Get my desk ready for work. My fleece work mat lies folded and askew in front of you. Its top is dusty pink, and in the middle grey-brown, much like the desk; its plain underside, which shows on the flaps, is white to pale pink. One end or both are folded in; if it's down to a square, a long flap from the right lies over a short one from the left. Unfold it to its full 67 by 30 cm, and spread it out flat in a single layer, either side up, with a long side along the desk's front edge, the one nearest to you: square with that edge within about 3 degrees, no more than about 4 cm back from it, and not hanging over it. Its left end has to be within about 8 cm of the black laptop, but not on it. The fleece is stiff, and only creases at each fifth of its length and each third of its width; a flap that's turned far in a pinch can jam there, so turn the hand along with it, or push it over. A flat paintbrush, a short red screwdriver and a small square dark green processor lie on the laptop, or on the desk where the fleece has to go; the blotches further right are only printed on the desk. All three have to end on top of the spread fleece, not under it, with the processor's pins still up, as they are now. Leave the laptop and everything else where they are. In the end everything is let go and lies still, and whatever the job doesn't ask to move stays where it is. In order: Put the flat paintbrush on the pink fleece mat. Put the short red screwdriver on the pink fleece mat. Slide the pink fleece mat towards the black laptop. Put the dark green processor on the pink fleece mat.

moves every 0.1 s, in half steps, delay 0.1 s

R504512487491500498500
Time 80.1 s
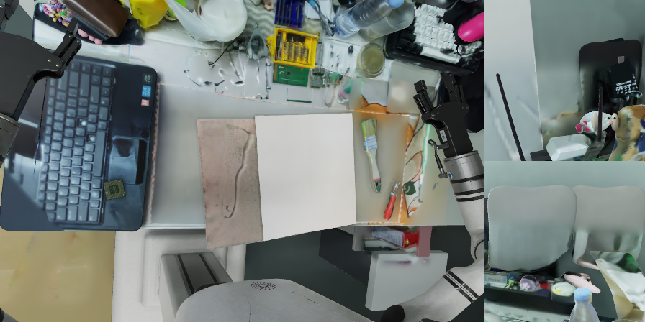C608 R635624278481525595598497520063e619617159 L472625290532526591594504466063e472618171

R507522474483500495500
R518548447464500491496
R526566425447498488495e579462466
R533578410439498482494e595452475
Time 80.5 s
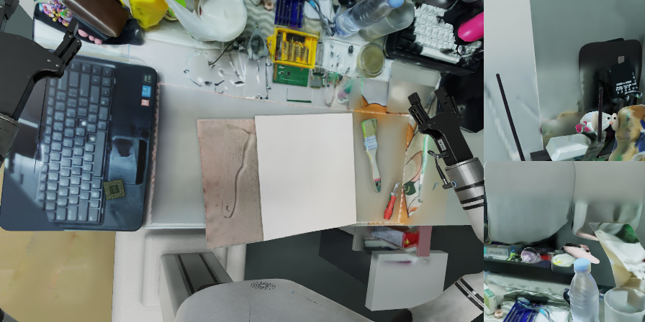C608 R636630271482543588598500520061e624615157 L472625290532526591594504466063e472618171

R538580403437498480500
R538582403435496482494
R536576405435496482500
R534574405435498482494
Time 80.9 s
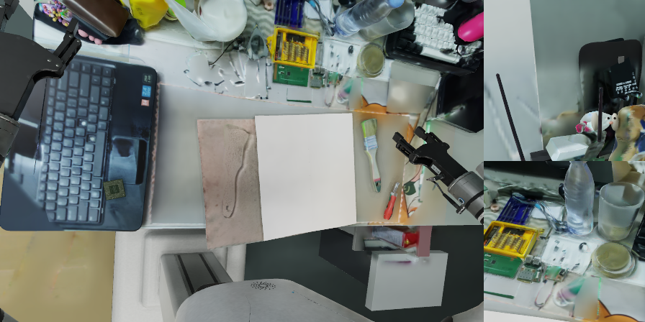C608 R642648251487580559598500522054e641606157 L472625290532526591594504466063e472618171

R535574407436498484500
R533568412440498485495
R533562418442498485500
R523544442459498490500
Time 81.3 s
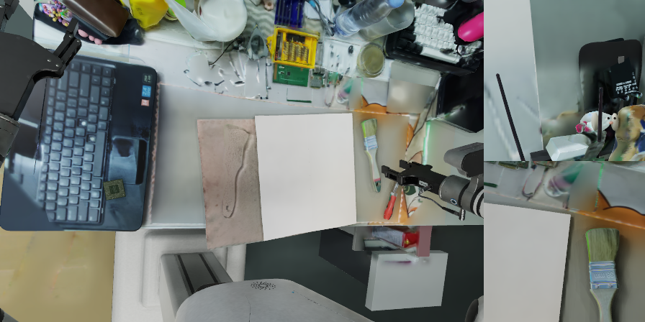C608 R648664231496599516597500523048e650599167 L472625290532526591594504466063e472618171

R516526466476498493500
R509512484489500496500
R503502495
hold
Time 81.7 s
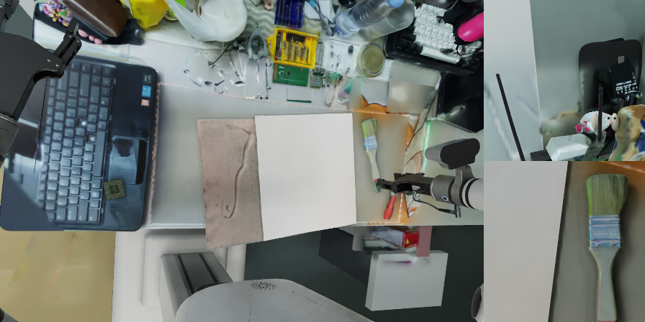C608 R651669224500600500597500523047e651598174 L472625290532526591594504466063e472618171

hold
R497504517
R493508534500504500500
R484516554
R482522563500504500500
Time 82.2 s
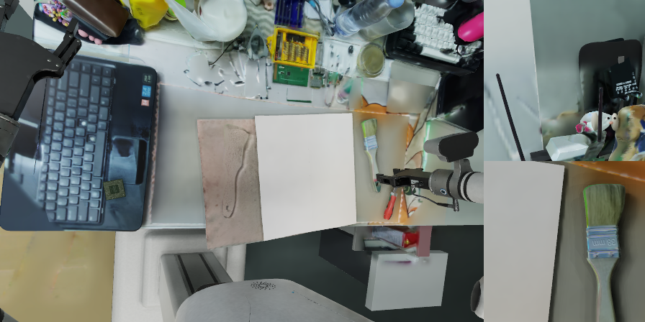C608 R650670228500600500598500522047e650598178 L472625290532526591594504466063e472618171

R485528546
R491534524
R497526505
R496514503
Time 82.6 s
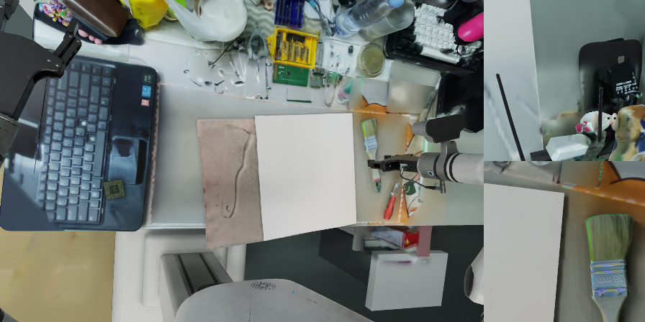C608 R648676236500600500598500520047e648600184 L472625290532526591594504466063e472618171

R498510500
R498510500
R500506498
hold
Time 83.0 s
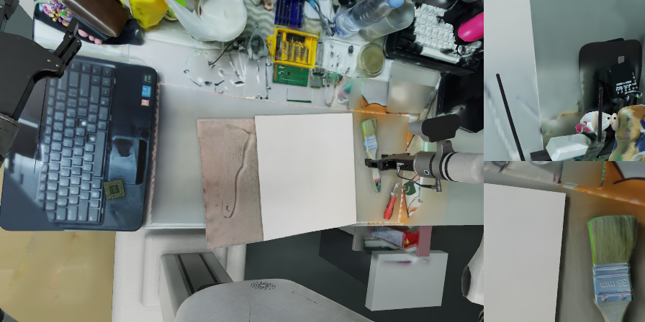C608 R648678236500600500598500520047e647600184 L472625290532526591594504466063e472618171

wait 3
R498504500
R498506500
R500504500
hold
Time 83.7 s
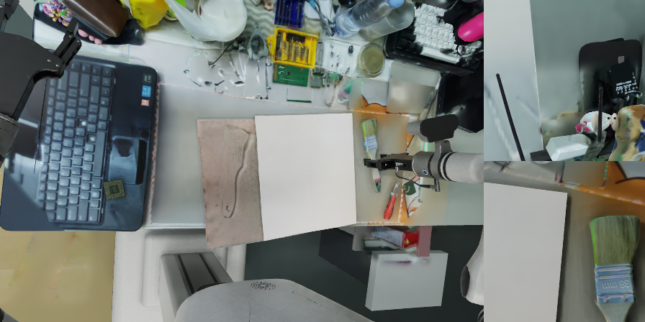C608 R648678236500600500598500520047e647601184 L472625290532526591594504466063e472618171

hold
hold
R500504500
R500506500
R500506500
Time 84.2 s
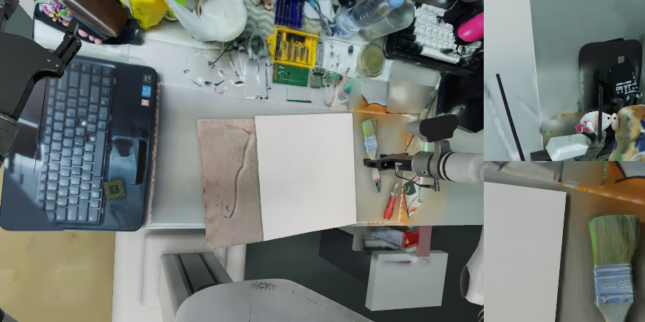C608 R648679236500600500598500520047e647601184 L472625290532526591594504466063e472618171

hold
hold
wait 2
R500504498
R500506498
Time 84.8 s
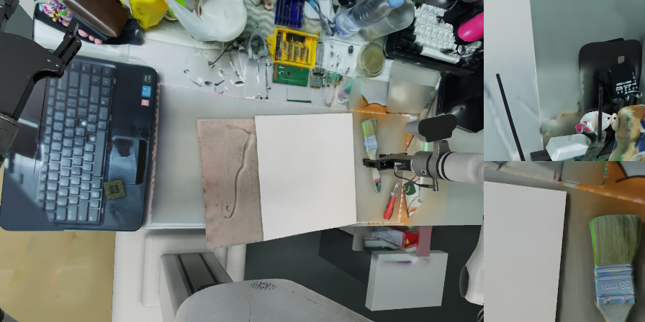C608 R648679236500600500598500520047e647601184 L472625290532526591594504466063e472618171

R500504500
hold
hold
hold
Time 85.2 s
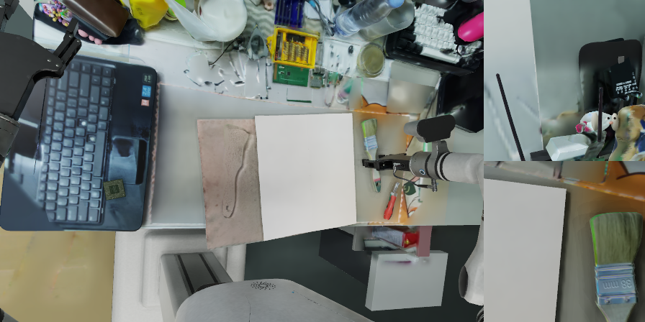C608 R648680236500600500598500520047e646601184 L472625290532526591594504466063e472618171

hold
R498504500
R500508500
R500506500
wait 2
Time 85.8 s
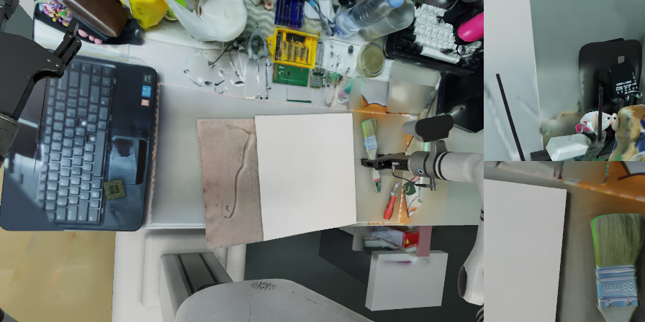C608 R648681236500600500598500520047e646601184 L472625290532526591594504466063e472618171

hold
R500504498
R500508498
R500506498
hold
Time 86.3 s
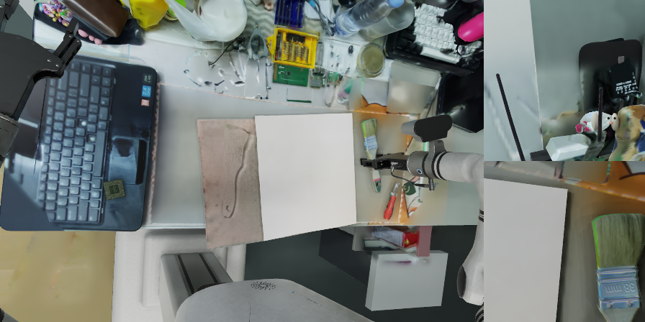C608 R648682236500600500598500520047e646602184 L472625290532526591594504466063e472618171

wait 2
R500502500
R500506500
R500504500500500500460
R500504500500500500460
R502504498500500500466
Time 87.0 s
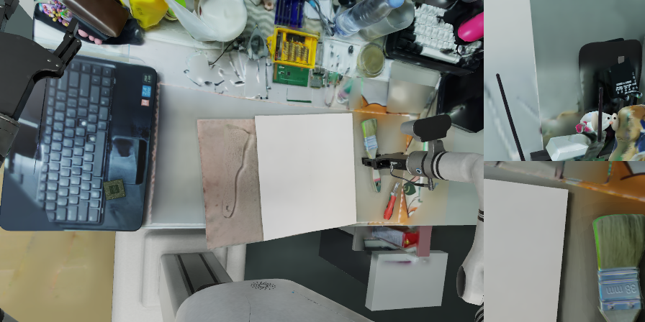C608 R648682236500600500598500520026e646602184 L472625290532526591594504466063e472618171

R502498498500500500483
R502498498500502500483
R502498498500502500483
hold
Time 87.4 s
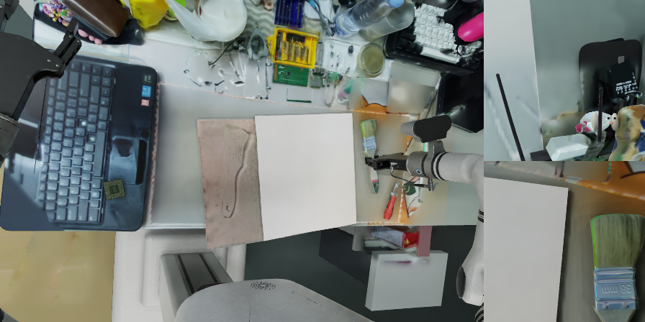C608 R648682236500600500598500520017e646602184 L472625290532526591594504466063e472618171

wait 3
R500486500
R500474500
R482460500
R463450499
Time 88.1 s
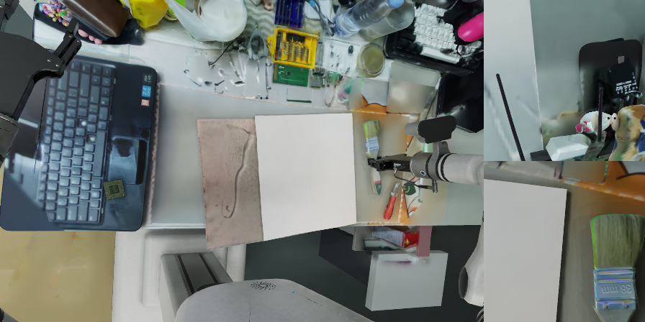C608 R647678235500600500598500519017e646601184 L472625290532526591594504466063e472618171

R424466499500500502490
R397484494
R372496491498500502490
R370500491500502500490
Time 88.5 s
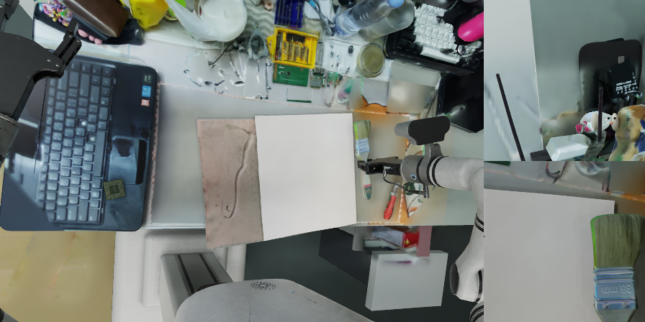C608 R631672234500600500599500517017e642604186 L472625290532526591594504466063e472618171

R366500492500500500490
R364500491500500502490e440520536
R364500492500502502490e441512540
R368498492
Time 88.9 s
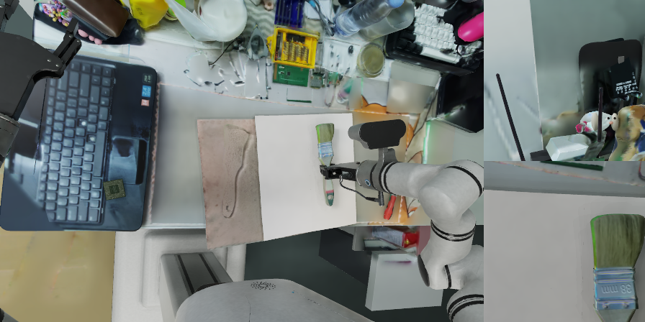C608 R604673232501600500599499513017e629610192 L472625290532526591594504466063e472618171

R366498492500500502490
R364498491
R364498491500500500490e419492545
R362498491502502500490e419482545
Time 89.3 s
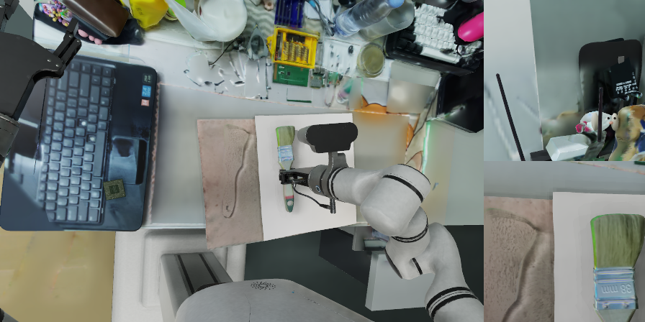C608 R578673230501600499600499510017e612611200 L472625290532526591594504466063e472618171

R366498492
R367500490500498502490
R396512492
R424524497502498502490
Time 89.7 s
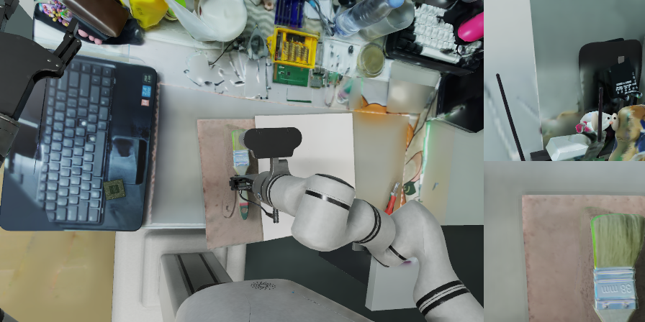C608 R552674228501600499600500507017e598606210 L472625290532526591594504466063e472618171

R463532499
R484532501
R498522500e507486517
R498510498e508480521
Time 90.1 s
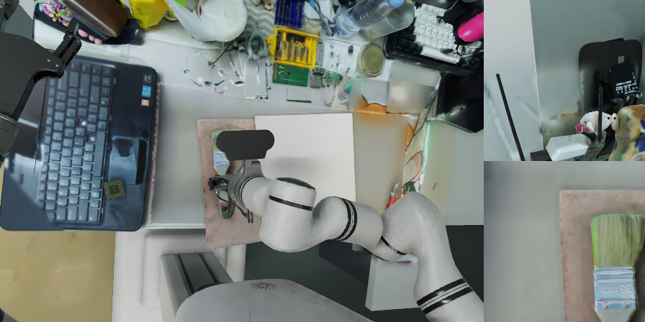C608 R545680227500600500600500507017e594602214 L472625290532526591594504466063e472618171

R501502504500498500519
R501500504500498500519
R500500502500500500516
hold
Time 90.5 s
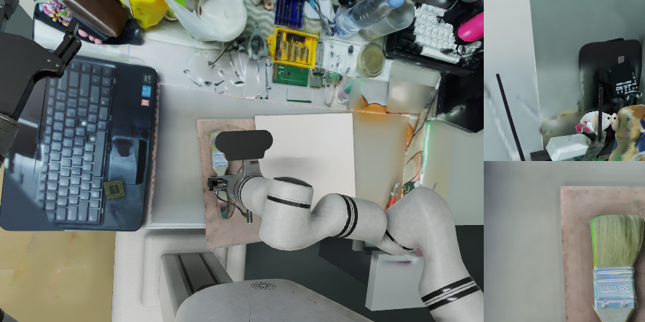C608 R545680227500600500600500508034e595600216 L472625290532526591594504466063e472618171

hold
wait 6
R502484500
R504468499
R533458491
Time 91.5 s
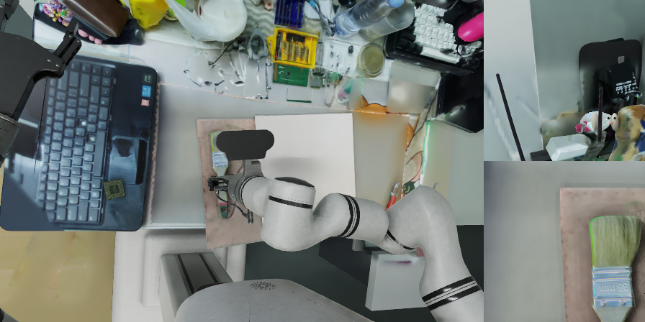C608 R545678227500600500600500507035e597599217 L472625290532526591594504466063e472618171

R562456482500504500500e564480522
R603476473500508498500e600488509
R627494471502508498500
R640502464500510498500
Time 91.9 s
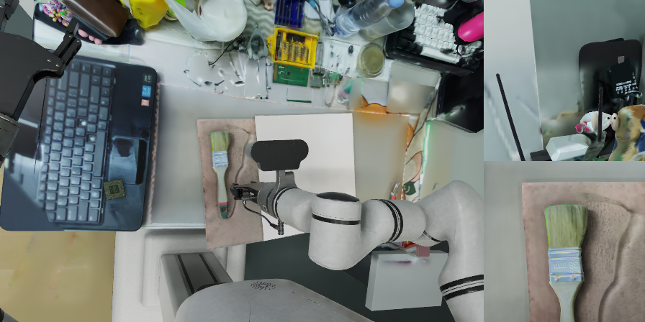C608 R558671223499600500600501505035e610597218 L472625290532526591594504466063e472618171

R639502462500510498500
R640504464499512496500
R638506466500512498500
R639510472500510498505e621472390
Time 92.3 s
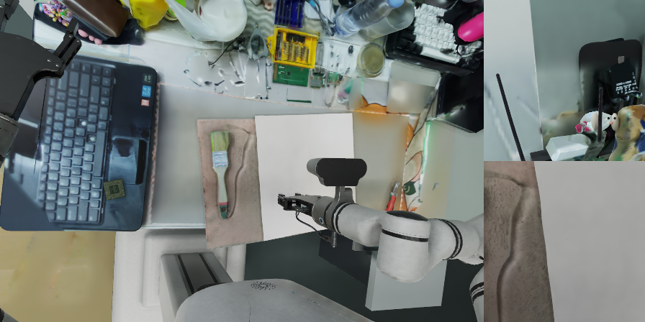C608 R586672215499600500600501499035e636596206 L472625290532526591594504466063e472618171

R642514476500512498505e608460377
R642510468500514498505
R645504459500512498500
R640496448500512498500
